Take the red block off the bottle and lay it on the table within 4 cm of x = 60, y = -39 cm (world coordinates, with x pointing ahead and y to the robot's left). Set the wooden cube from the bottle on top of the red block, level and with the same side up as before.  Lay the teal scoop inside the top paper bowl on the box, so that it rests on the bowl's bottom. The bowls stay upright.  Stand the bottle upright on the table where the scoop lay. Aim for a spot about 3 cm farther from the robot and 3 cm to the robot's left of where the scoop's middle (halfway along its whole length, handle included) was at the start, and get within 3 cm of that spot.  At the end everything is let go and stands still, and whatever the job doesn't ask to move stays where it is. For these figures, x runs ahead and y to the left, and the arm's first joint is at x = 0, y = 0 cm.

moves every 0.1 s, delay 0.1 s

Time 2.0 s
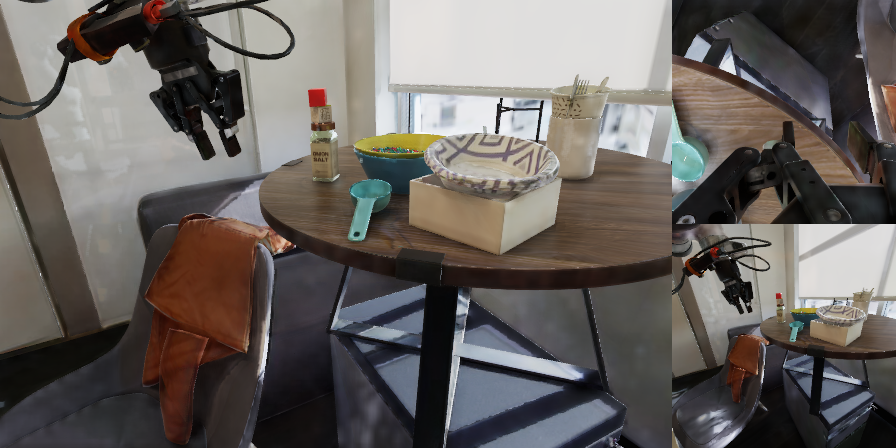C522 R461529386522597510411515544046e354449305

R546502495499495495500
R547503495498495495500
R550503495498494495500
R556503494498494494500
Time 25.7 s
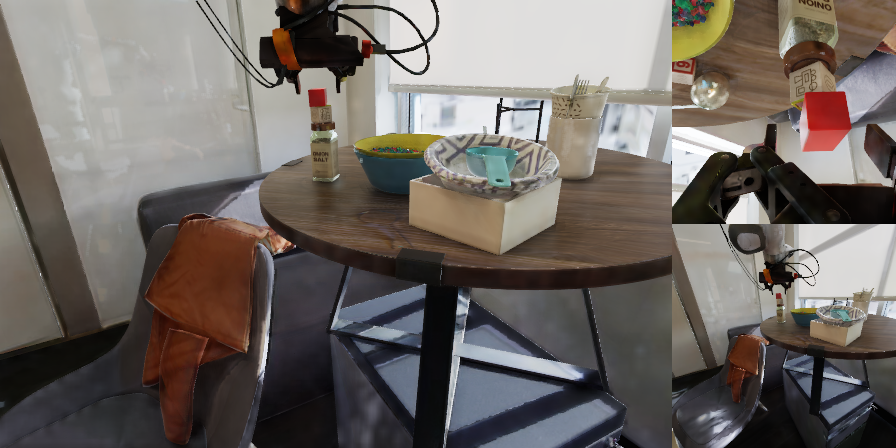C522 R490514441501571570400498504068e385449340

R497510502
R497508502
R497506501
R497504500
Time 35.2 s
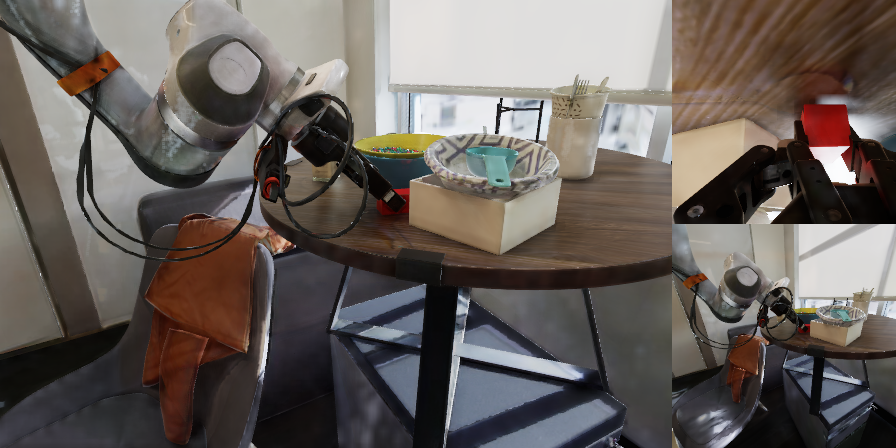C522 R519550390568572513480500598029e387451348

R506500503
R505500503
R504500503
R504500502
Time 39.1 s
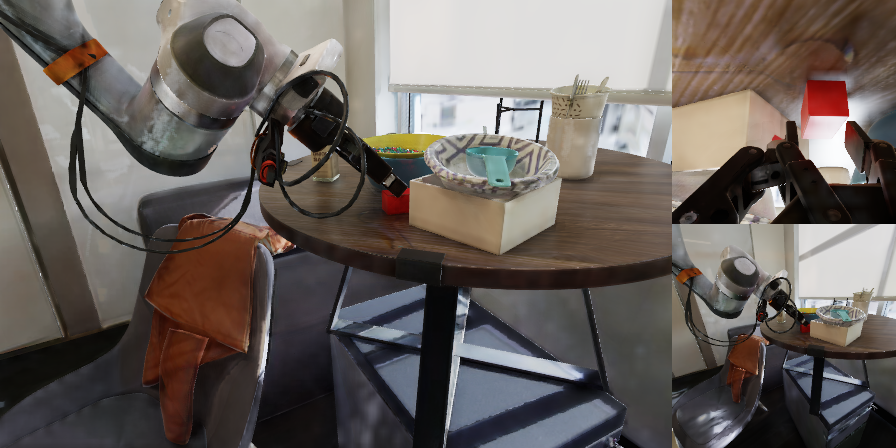C522 R517543389570570512480503598041e383449344

R487486504503499502500e485494486
R487483507e478496500
R487475509
R483462520499496497500
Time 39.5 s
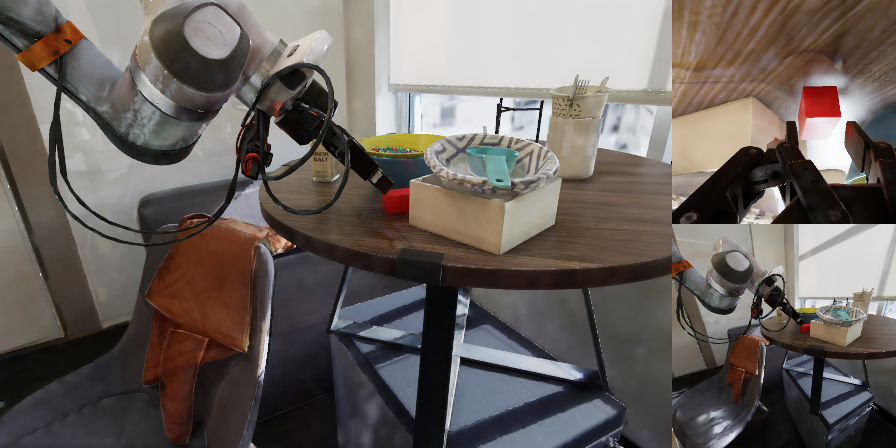C522 R513543390566574516479498598041e380448337

R487458519499496495500
R481445527499493493500
R481443530499492492523
R479442534500492492523
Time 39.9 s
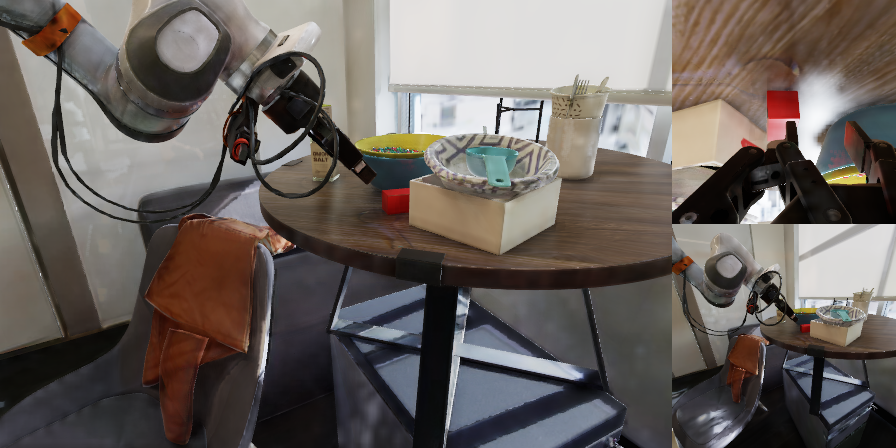C522 R507539398563575520472498596045e375447338

R480443535500492493519
R481445536501492493509
R482447537501492493500
R484447539502492493500
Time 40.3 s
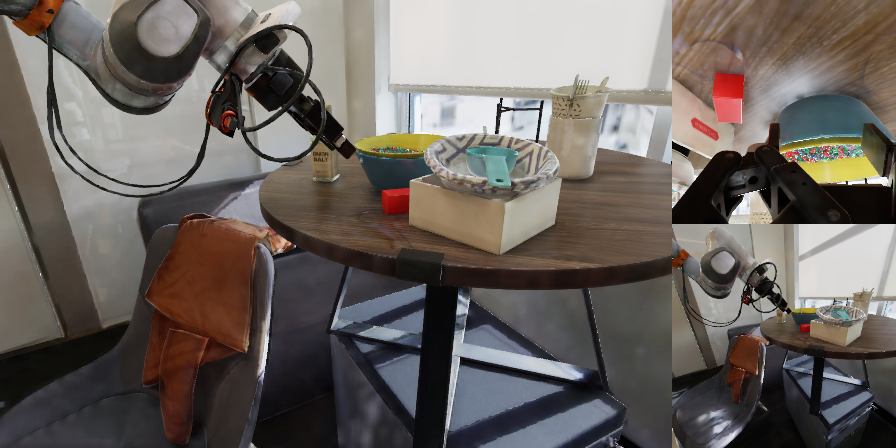C522 R499532409561575525463500593064e369446338

R485446541502492493500
R487445542503492494500
R487445543503492494500
R488446542503492494500
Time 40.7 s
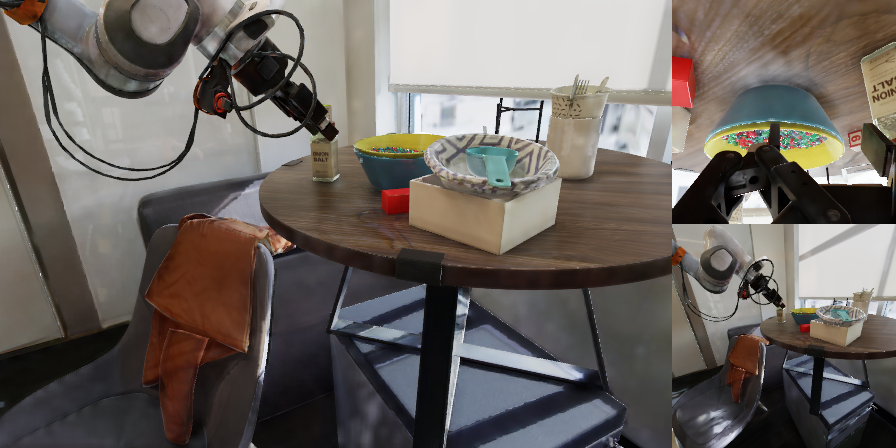C522 R492528421559575530455500589064e366446338

R490448538503493494500
R492451534503494494500
R496455526504496494500
R497457524504496495500
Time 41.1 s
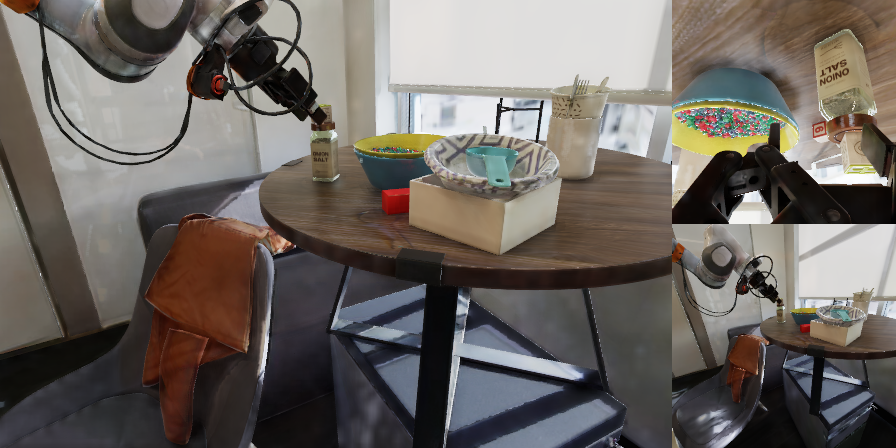C522 R488524429557575533449501586064e366446338

R498459522504497495500
R499459521504497495500
R500460520504497495500
R500461519504497495500
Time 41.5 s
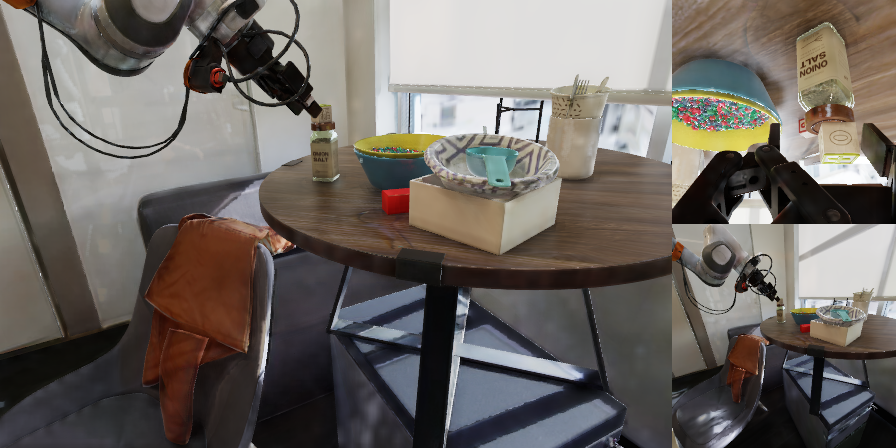C522 R486521433557575535446501584064e365446338

R501462517504498495500
R501462517505498495500
R501462518505498496500
R501462518505498496500
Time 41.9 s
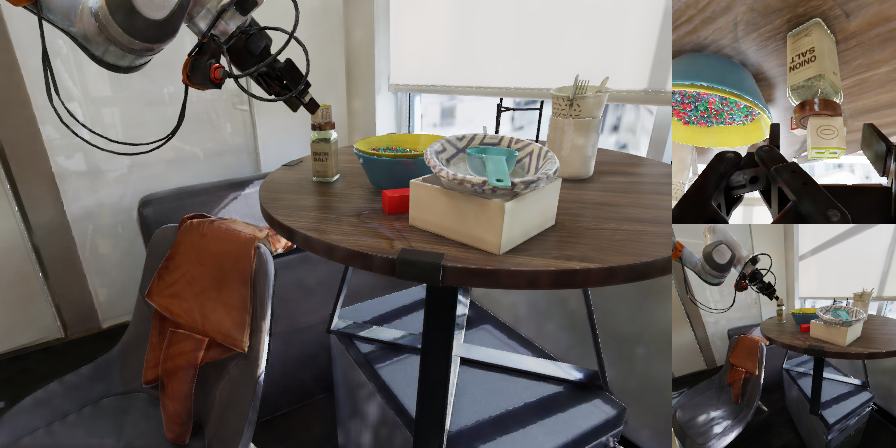C522 R485521435556575536445501583064e365446338

R502463516504499496500
R503464513504499495500
R504465511504499495500
R505465510505499495500
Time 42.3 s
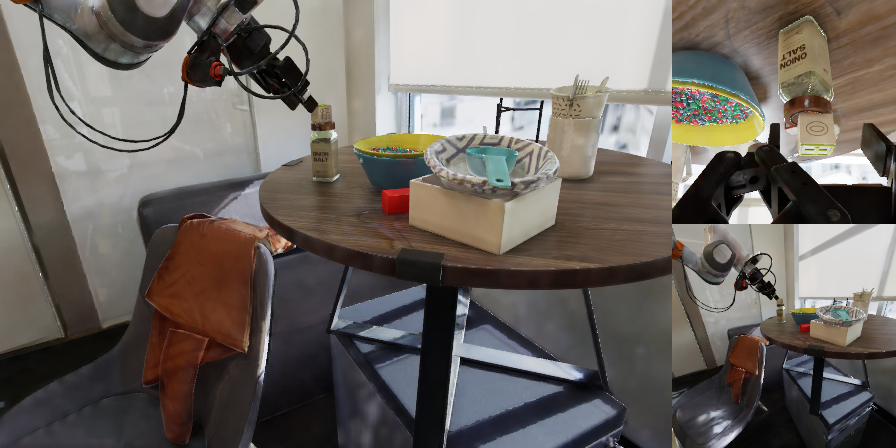C522 R485520437555575537444501583064e366446338

R505465510505500495500
R505464510505500495500
R504468508504500495500
R502477504503500496500
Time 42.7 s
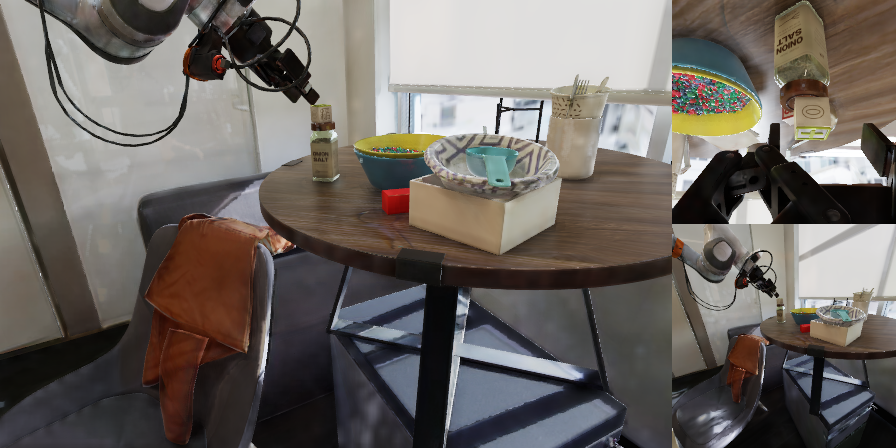C522 R486514439557572539444500583064e365446338

R500488500
R499496497
R500501496
R500503496
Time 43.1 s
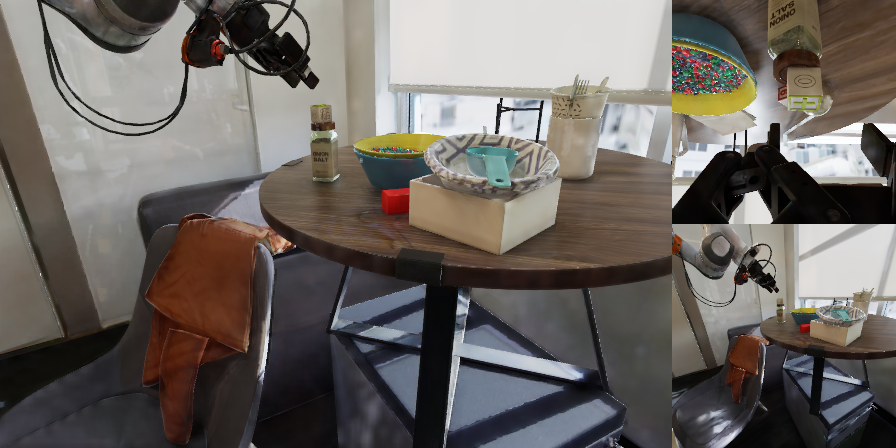C522 R486510440558571540444500583064e364446338

R500504496
R499503498
R499502499
hold
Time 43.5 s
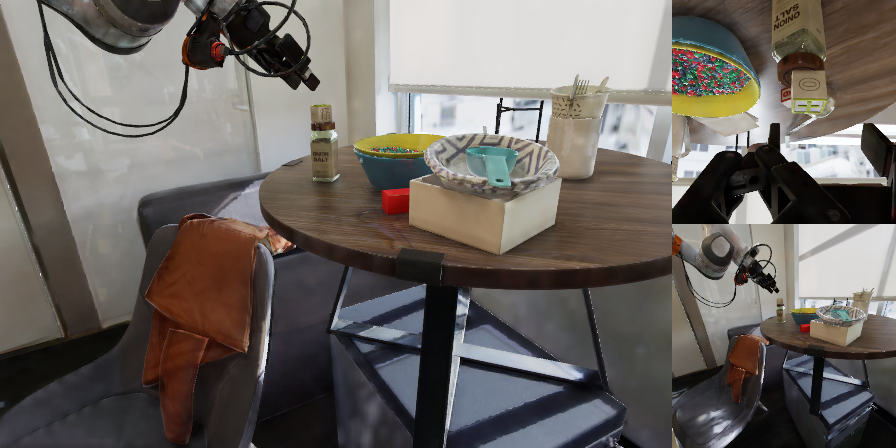C522 R486511439558571540444500583064e364446338

hold
hold
hold
hold
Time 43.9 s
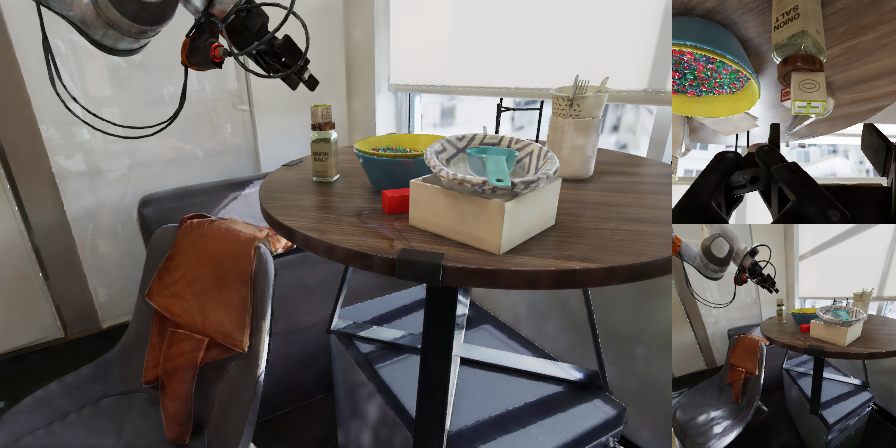C522 R486511439559571540444500583064e364446338

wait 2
R506509502
R511516503
R513519504
R514521506
R513520508501499501500
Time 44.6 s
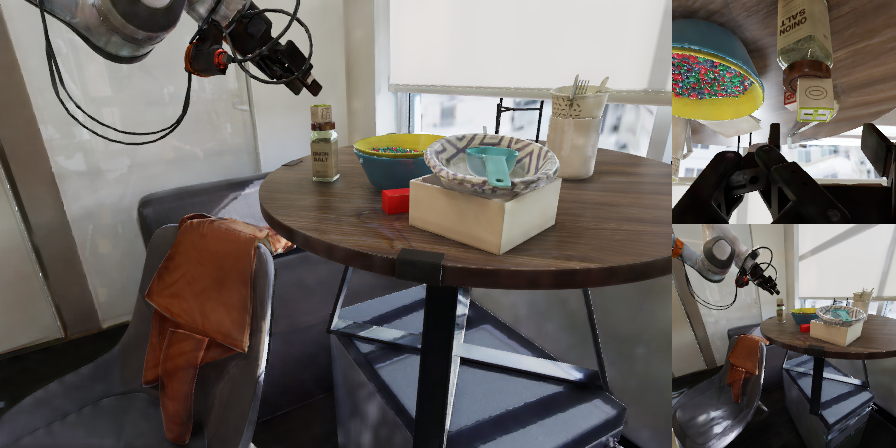C522 R488515439559570539444501583064e366446339

R512517510
R510513510
R509510510
R508508510
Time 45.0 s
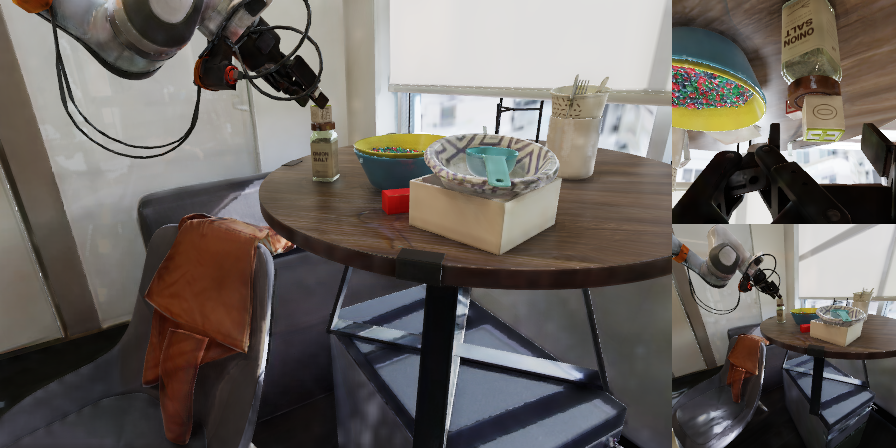C522 R490520439559571539443501582064e370447340

R509508510
R508505510
R509505510
R510505510
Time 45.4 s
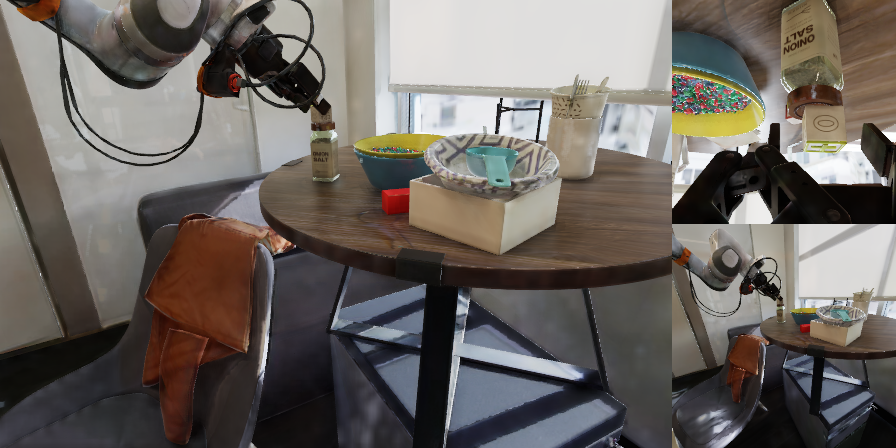C522 R490522440559571539443501582064e372447340

R509503509
R508502509
R507500508
R506499508
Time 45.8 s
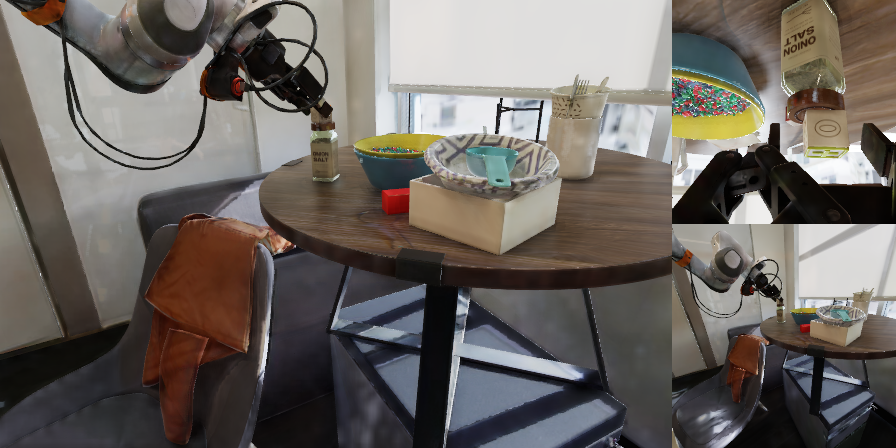C522 R491523440559571539443501582064e374447340

R506499507
R506499507
R506500506501500501460
R504501504500500501460
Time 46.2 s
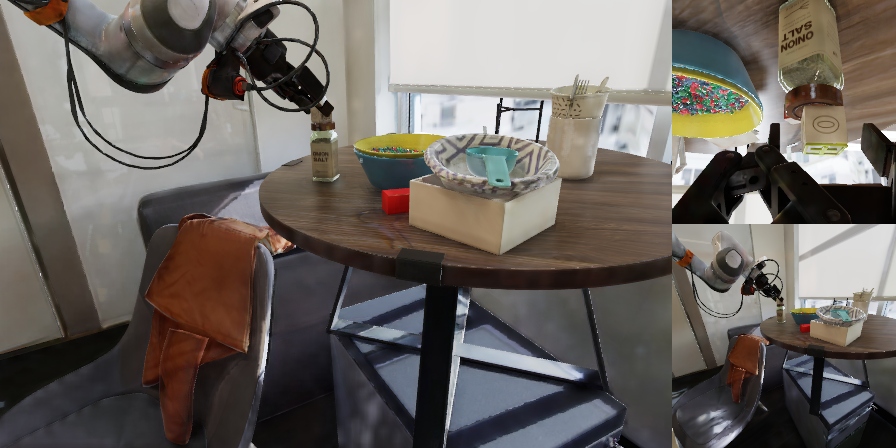C522 R492522441559570540443500582060e375447340

R503501502500500501460
R501501501499500501460
R499500499499500500461
R498500499499500500470
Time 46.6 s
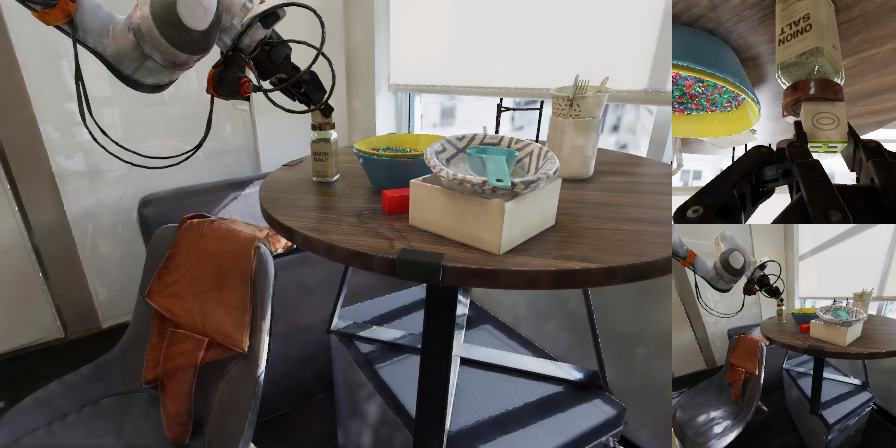C522 R493523443558570541443499582030e377447340

R498501498498500500471
R498500497499500500471
R499500497
R499500497
R499500497
R499500497
R499500497
R499500497
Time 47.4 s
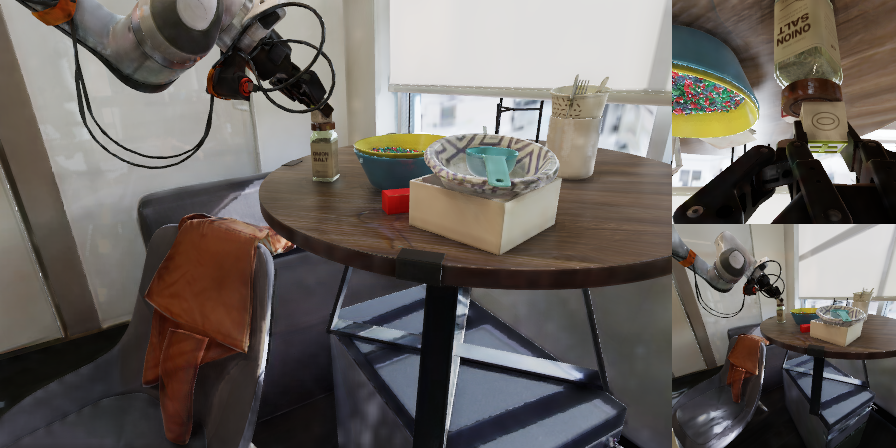C522 R493523443558571541443500582030e377447340

R499500498
hold
hold
hold
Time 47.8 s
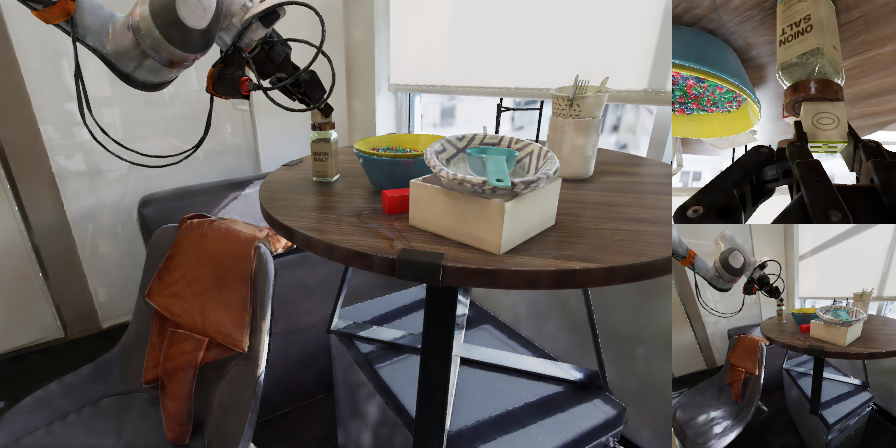C522 R493523442558571540443500582030e377447340

hold
hold
hold
hold
hold
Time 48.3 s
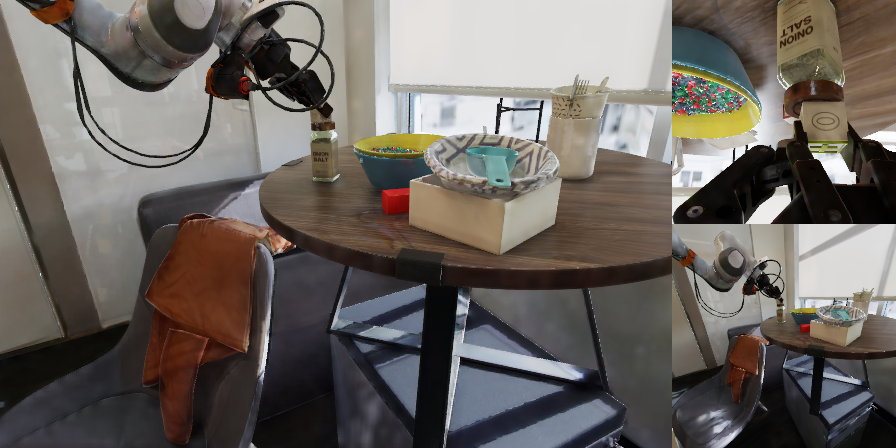C522 R492523442558571540443500582030e376447340

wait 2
R497490493500501500490
R494480485
R497478471500504499490
R500481461499507499490
R502488459498507499490
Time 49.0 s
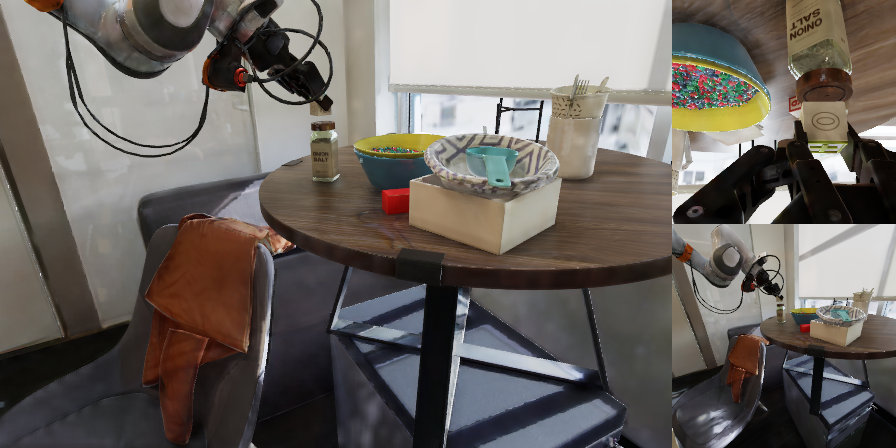C522 R493517436559570540446498584030e371447339

R507498457498508500490
R511504457498508501490
R515508456498509501490
R512507468499506501490
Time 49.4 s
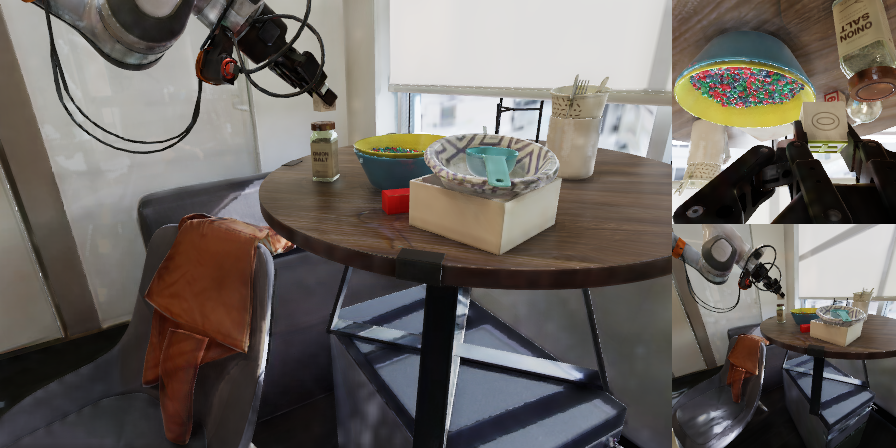C522 R496516425563570534452500588030e365446338

R514509468499506501490
R516510467499507500490
R520511463499508500490
R516508472500506499490
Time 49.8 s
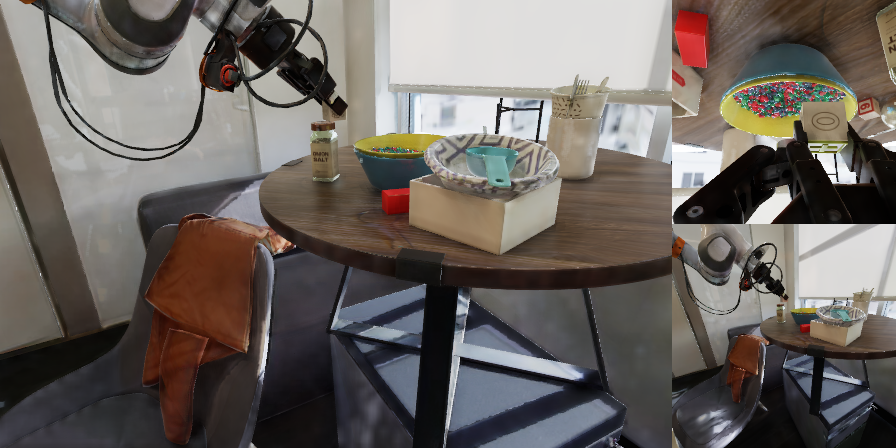C522 R501520412564572528459500591030e365446338

R518510472500507499490
R520511472501507498490
R524514467501508498490
R520512477501506498490
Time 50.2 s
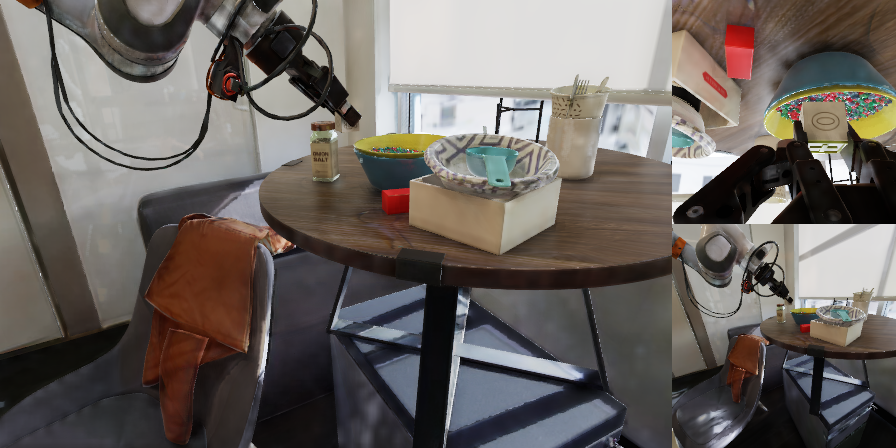C522 R505522402566572523467501594030e366446338

R521515481501506499490
R521516486502506499490
R522517487502505499490
R520514491503504499490
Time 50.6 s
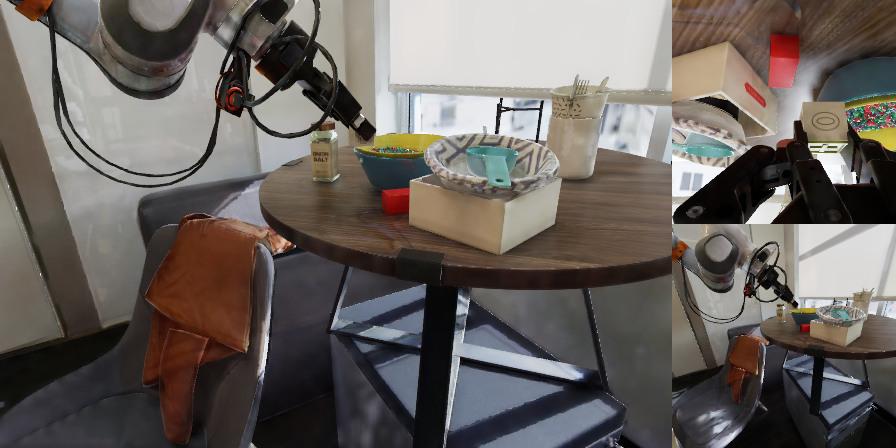C522 R510527393568572517473502596030e368446338

R519514495503503499490
R518512500503502499490
R517510503503502499490
R517507505504502499490
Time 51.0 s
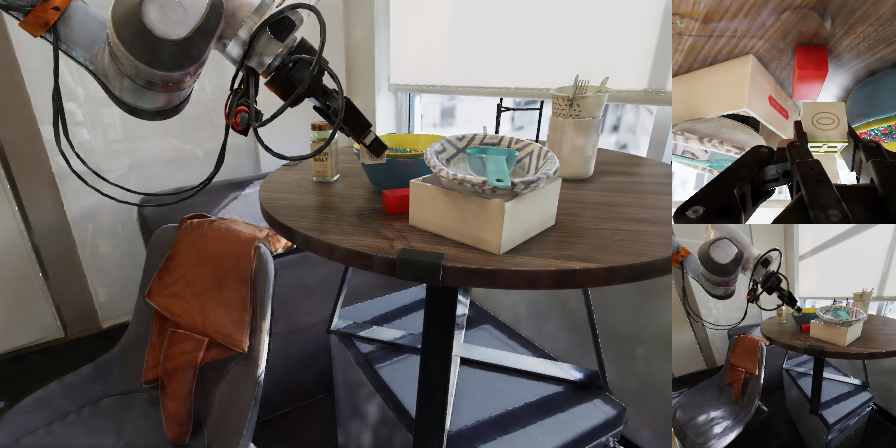C522 R513531389568572513477503597030e372447339

R517505506504501499490
R515502507504500499490
R515502509504499499490
R514503510504499499490
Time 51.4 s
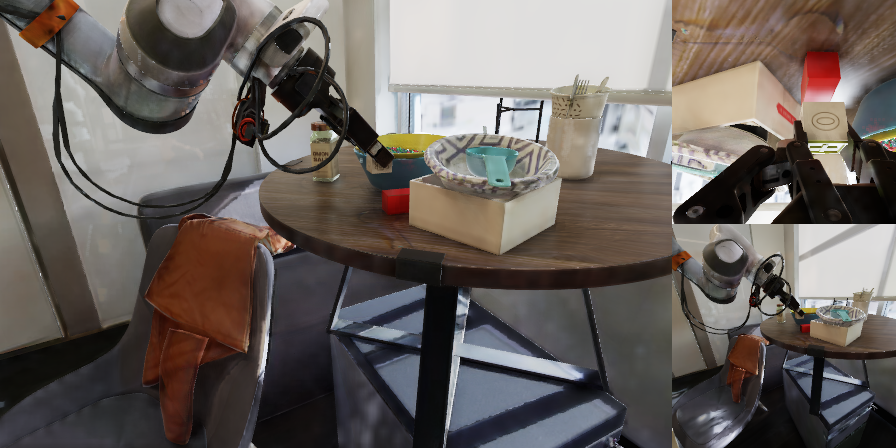C522 R515534388569572512479504598030e376447338

R514504510504499499490
R513502510504499499490
R512499509505499500490
R510497509505499500490
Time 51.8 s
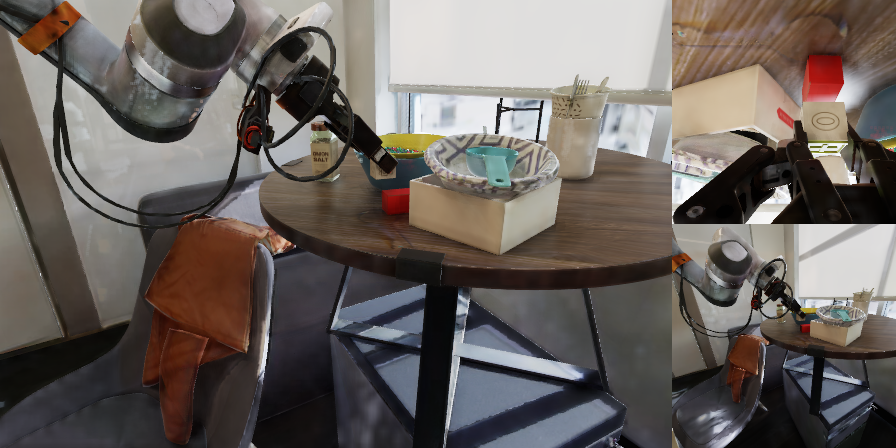C522 R516536388569572512479504598030e378447337

R509496509504499499490
R508496509504499499490
R508496509504499499490
R507496507503499500490
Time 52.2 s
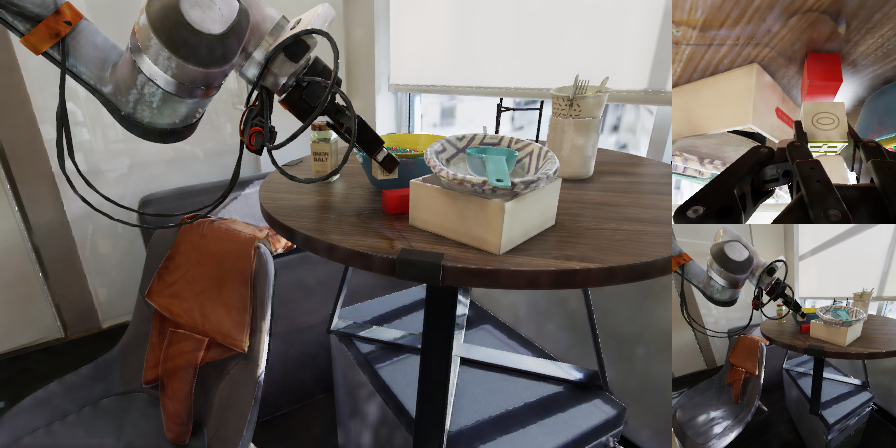C522 R517535390569571513479502598030e380447336

R506498505
R503499503
hold
hold
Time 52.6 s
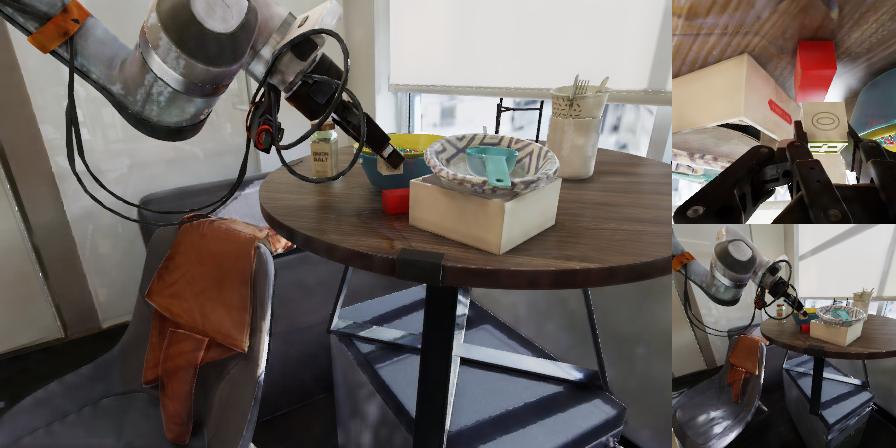C522 R519535391569571515479499598030e382448335

hold
hold
hold
hold
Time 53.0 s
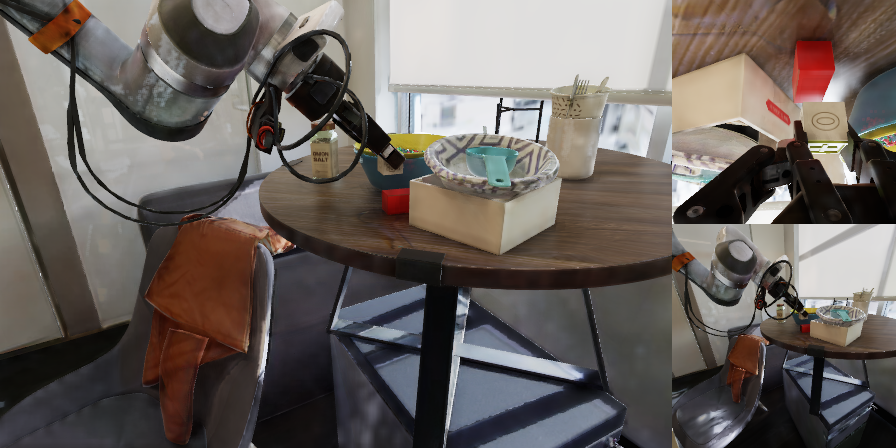C522 R518535391569571515479500598030e382448335

hold
hold
hold
hold
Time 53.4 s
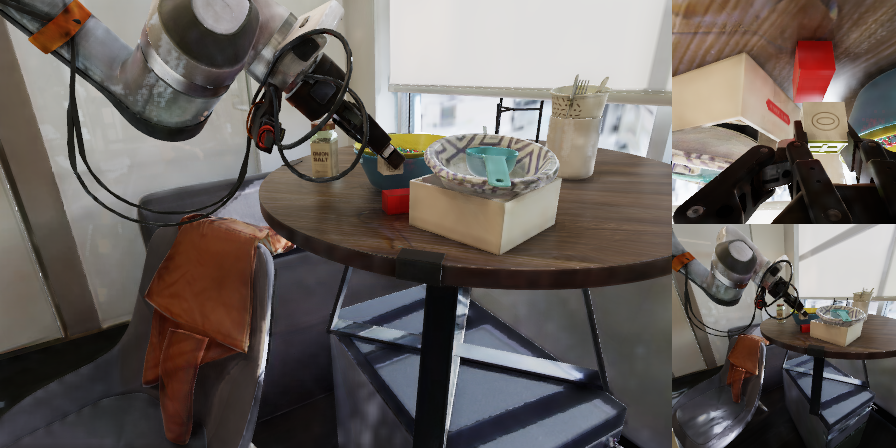C522 R518535391569571515478500598030e382448335

hold
hold
hold
hold
R498501499
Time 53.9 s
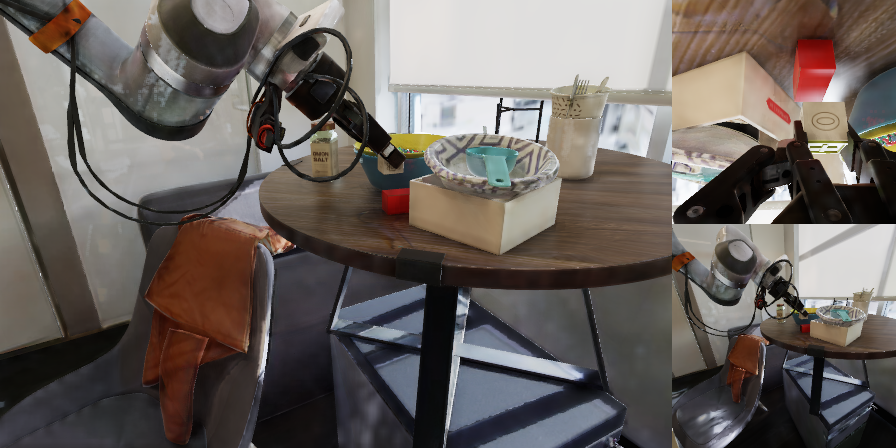C522 R519534391569571515478500598030e382448335

R499501499
hold
hold
hold
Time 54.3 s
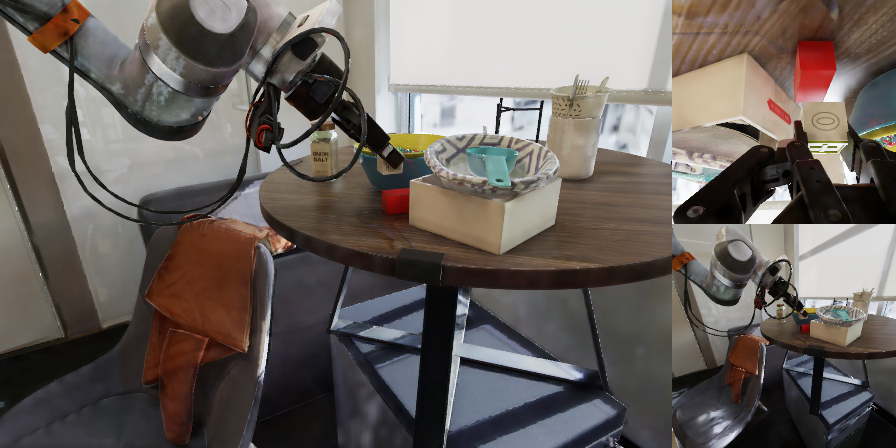C522 R518535391569571515478500598030e382448335

hold
R503507500
R506511501
R507513501
R510513502
R513511504
